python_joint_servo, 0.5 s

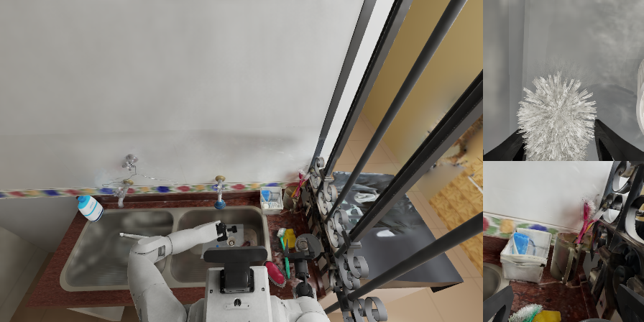R joints 50 -3 -13 151 0 -8 3, 335 -286 203, 100 -6 6, -7 -98 21, 89. L joints 59 38 -99 -86 24 52 21, 562 113 -200, 24 -1 -97, -96 -16 -24, 56. Camera -70 -20 1220, 68 -1 -73, -3 -100 -2
right.servo_j([0.867, -0.050, -0.220, 2.641, 0.008, -0.146, 0.045])
right.gripper.move(0.089)
left.servo_j([1.028, 0.658, -1.734, -1.508, 0.420, 0.903, 0.361])
left.gripper.move(0.056)

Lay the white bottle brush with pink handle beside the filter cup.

left.servo_j([1.152, 0.795, -1.798, -1.752, 0.595, 0.936, 0.271])
left.gripper.move(0.057)
